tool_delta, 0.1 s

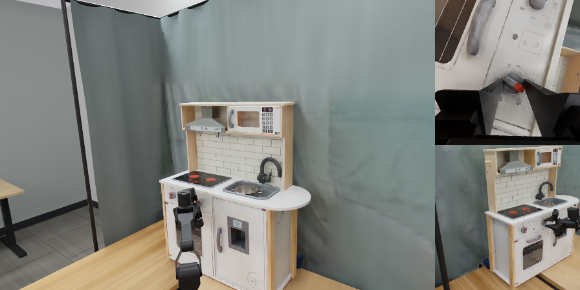R -120 545 1288, 21 12 97, -22 -96 17, 36. Camera 951, -1 19 98, 100 4 0

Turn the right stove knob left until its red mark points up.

R500502499510499480494
